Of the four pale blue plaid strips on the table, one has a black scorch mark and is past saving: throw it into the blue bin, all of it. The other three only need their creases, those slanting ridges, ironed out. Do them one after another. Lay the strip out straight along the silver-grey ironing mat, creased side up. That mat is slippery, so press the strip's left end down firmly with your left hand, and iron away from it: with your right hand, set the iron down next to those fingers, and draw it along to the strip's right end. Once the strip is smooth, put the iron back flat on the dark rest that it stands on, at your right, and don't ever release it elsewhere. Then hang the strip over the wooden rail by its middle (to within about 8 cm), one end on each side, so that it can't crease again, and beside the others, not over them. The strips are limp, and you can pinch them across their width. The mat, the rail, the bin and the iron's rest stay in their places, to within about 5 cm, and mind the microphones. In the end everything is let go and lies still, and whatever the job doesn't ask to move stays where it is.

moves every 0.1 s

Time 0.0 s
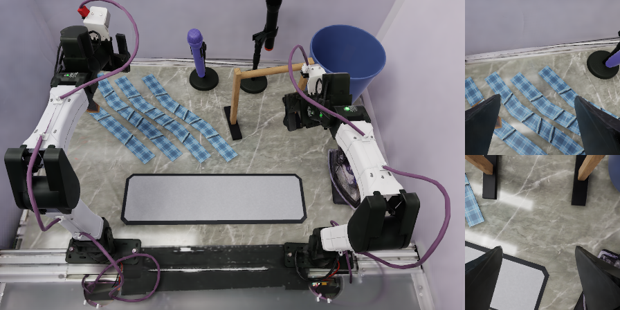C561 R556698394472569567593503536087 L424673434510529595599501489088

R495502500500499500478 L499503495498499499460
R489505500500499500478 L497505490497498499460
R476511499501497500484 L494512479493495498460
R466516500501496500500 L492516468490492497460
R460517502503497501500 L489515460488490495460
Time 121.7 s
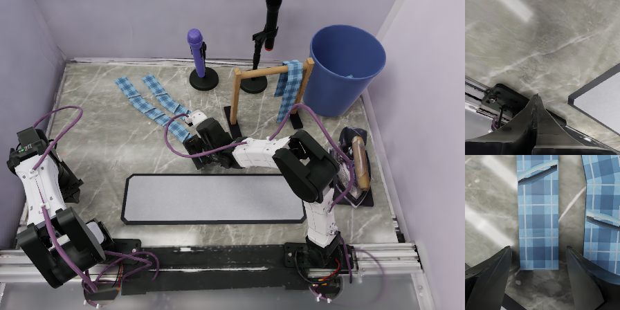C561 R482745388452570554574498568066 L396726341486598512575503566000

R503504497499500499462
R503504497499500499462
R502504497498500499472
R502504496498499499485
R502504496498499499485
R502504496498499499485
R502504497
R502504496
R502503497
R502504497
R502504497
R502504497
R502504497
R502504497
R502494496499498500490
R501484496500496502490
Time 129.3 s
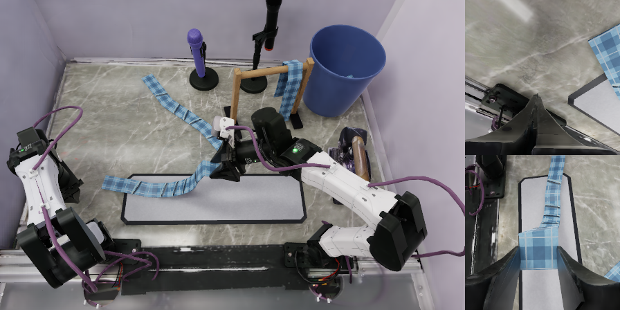C561 R492694347408540499501505600044 L396726341486598512575503566000

R533514499508494497490
R533515499508494497490
R532516499507494497490
R533518498507494497490
R532518498507493497490
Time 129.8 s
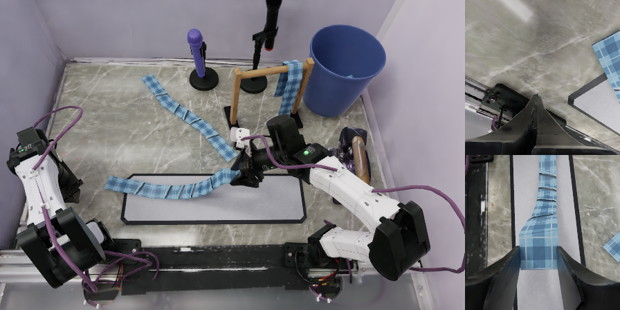C561 R506707348413549499501504600044 L396726341486598512575503566000

R532517499507493497490
R531518499507493497490
R531519498506493497490
R531520498506493497490
R530521498506493497490
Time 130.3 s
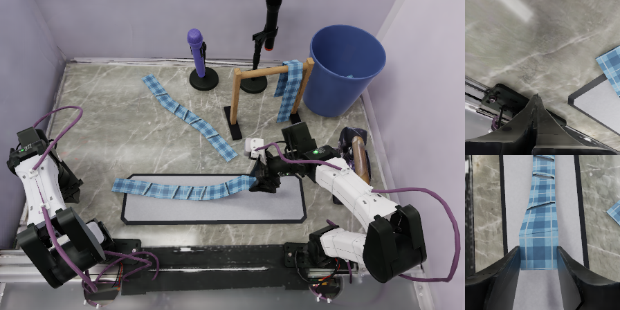C561 R520718348418557499501503600044 L396726341486598512575503566000

R530522499505493497490
R530524499504493497490
R530524500504493497490
R530524501505493497490
R528523501505493497490
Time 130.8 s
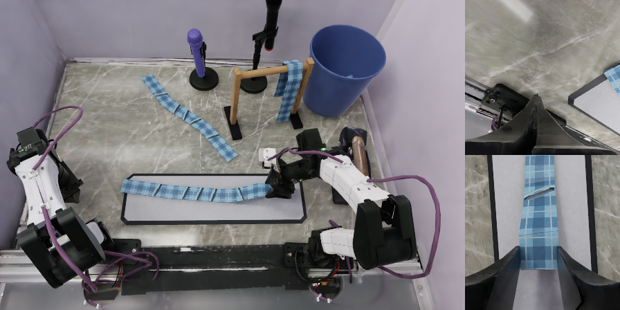C561 R533730348423564497500504600044 L396726341486598512575503566000

R519514501506494498490
R517512502506494498490
R515510503506495498490
R517511504505496497490
R515511503504497497490
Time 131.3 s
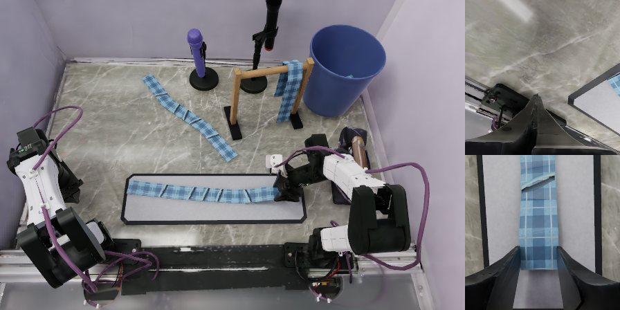C561 R540737348426567497497502600044 L396726341486598512575503566000

R510505503504497498490
R509503503504497499490
R508502504503497499490
R508503503503498499490
R508503502502498499490
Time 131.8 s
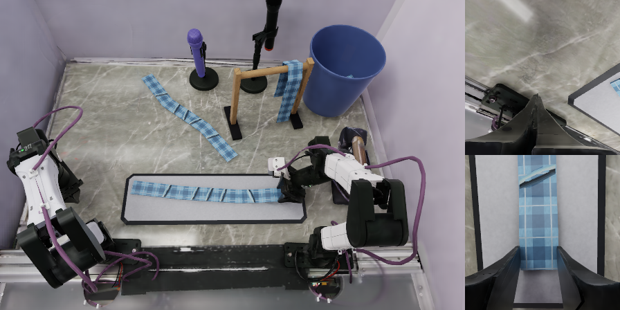C561 R543740348428569497496501600044 L396726341486598512575503566000

R508503502503498499490
R508502503503498499490
R505501503502498500490
R503499503502498500490
R501497503502498501490
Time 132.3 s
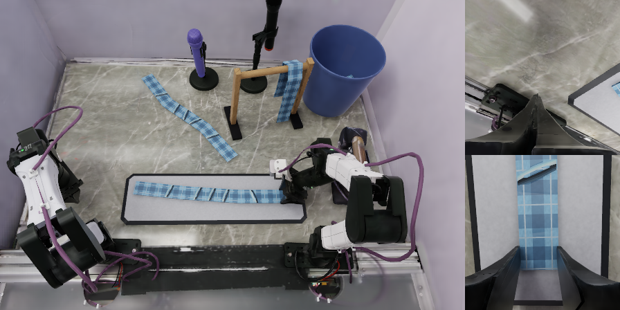C561 R545742348429570496496501600044 L396726341486598512575503566000

R501496504503498501490
R501495504503498501490
R501495503502499501490
R500495503
R499495503
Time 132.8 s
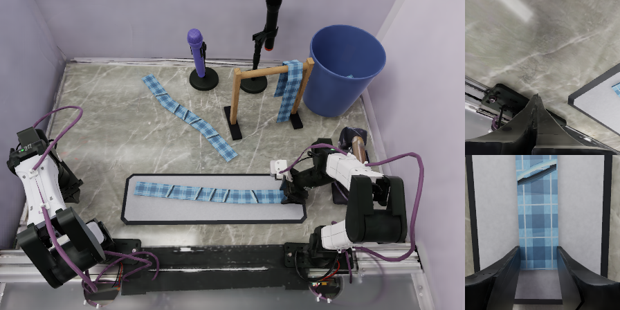C561 R545742348429570496495500600044 L396726341486598512575503566000

R499496504
R499496504
R499496505
R499496505
R499497504
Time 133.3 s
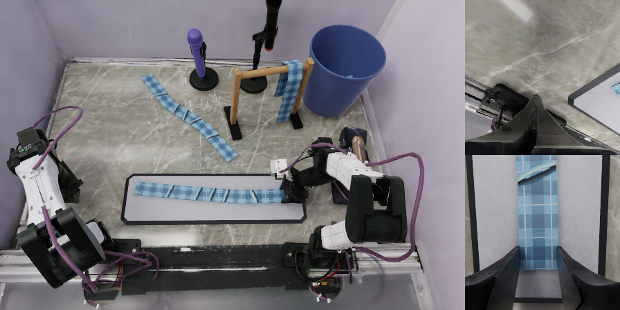C561 R546742348429570496494500600044 L396726341486598512575503566000

R499498502
hold
hold
R499499500500500501533
R499499500500500501533
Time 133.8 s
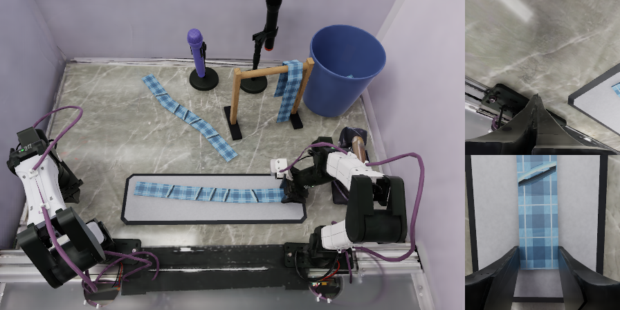C561 R546742349429570496494499600060 L396726341486598512575503566000

R499499500500500501529
hold
hold
hold
hold
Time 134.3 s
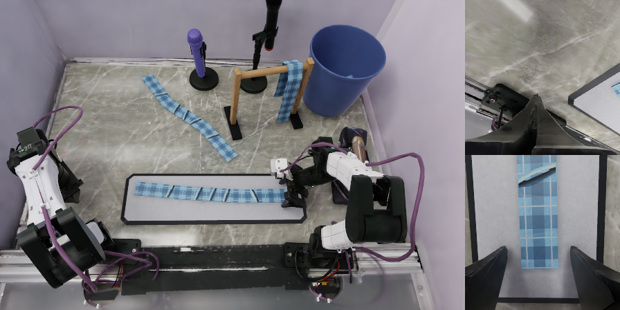C561 R545741349428570496495499600075 L396726341486598512575503566000

R502493501500503499500 L505501503
R504485502499506499500 L510502505
R508471504499512498500 L519505509
R510460505497516497500 L527508511
R510461502496517496500 L526509511
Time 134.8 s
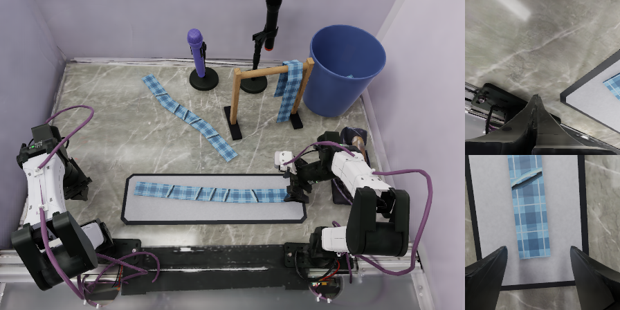C561 R547732352428570505503496600075 L402727344488599512578502563000

R512462499493519496500 L526509511500495501500
R515465497490521495500 L525509513501494502500
R517468497490520494500 L523509513500494502500
R522467501490521493500 L525510514500494502500
R527469502490523493500 L526511515500493502500
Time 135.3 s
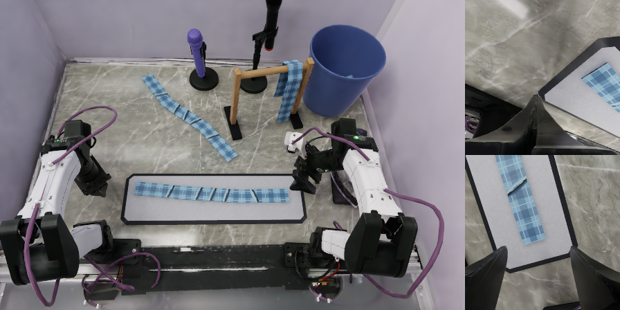C561 R551716354432571517524500597075 L414730348488599511578502562000

R526476501491521493500 L523509514501493502500
R529481503491522493500 L526510516501493502500
R531484504491524493500 L529511518501493502500
R537486508491527492500 L535512520501494503500
R540489511491528491500 L538511524503494502500
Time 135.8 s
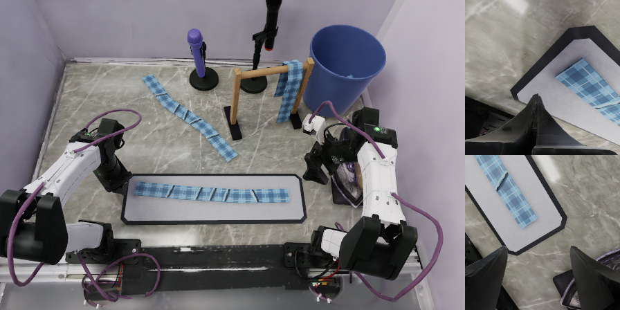C561 R561707357441575529550505587075 L426735351488599507578505562000

R541495512491529492500 L534506526505493502500
R542500512490529492500 L530503528506493502500
R543502514491530492500 L518499522506493502500
R544502516492530491500 L508498516505494502500
R545502518493530491500 L501497511505495502500
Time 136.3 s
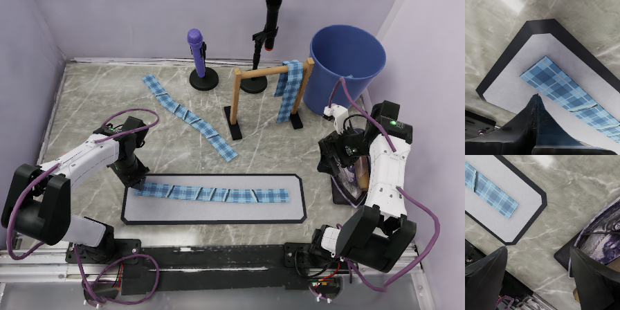C561 R574705361455581537575511566075 L435738356487599508576505565000

R547501520494530490500 L499496509504497502500
R549501522495530490500 L499496509504498502500
R549501522495531489500 L499496508503498502500
R550501522496531489500 L499496507503499501500
R548500521496530489500 L500497505
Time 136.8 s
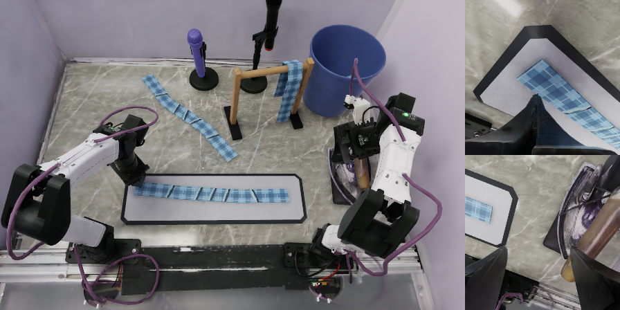C561 R588705366472587541592511538075 L435737358486598511574504567000

R540500518498524490500
R536499517498522491500
R533499515499519491500
R533498515499519491500
R531499514499517491500
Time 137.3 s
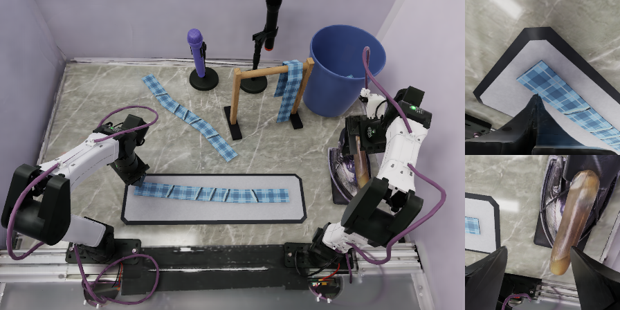C561 R597705370484590541598509518075 L435737358485598511574504567000

R526499511500514492500
R523499511500512492500
R523499510501511492500
R523498511501511492500
R524499511501512492500
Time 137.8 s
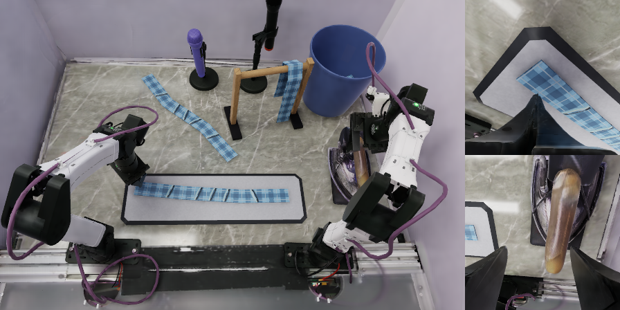C561 R601705371490591540599507509075 L435737358485598511574504567000

R524499512500512492500
R521499511501510493500
R519499510501508493500
R516499508502506493500
R515498507502505493500
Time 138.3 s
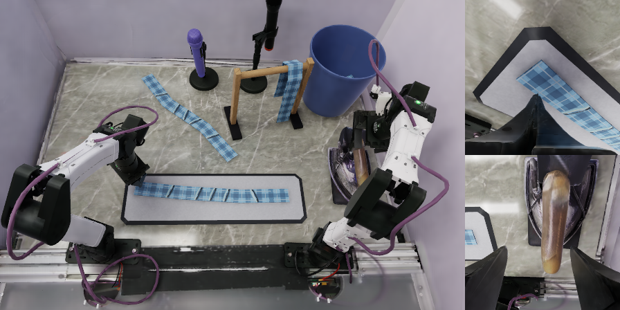C561 R603705372493592539600506503075 L435737358485598511574504567000

R514498507502505493500
R514498507502505493500
R513498507502504494500
R509498506502503496500
R505499504501502497500
